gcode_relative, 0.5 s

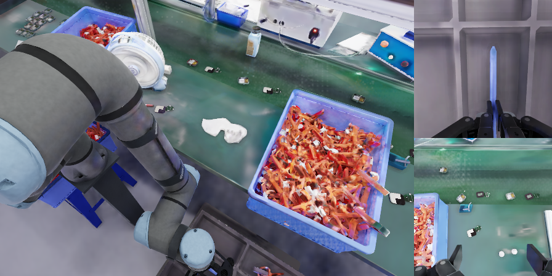R 373 -535 409, 46 0 -89, 2 -100 1, 88. L -28 -21 -150, 0 0 -100, -100 0 0, 8. Camera -88 -82 698, 48 30 -82, 54 -84 0

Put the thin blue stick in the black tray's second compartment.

T2 G91 G1 X0.1 Y-0.2 Z-4.8 A0.0 B0.0 C0.0 S0.0
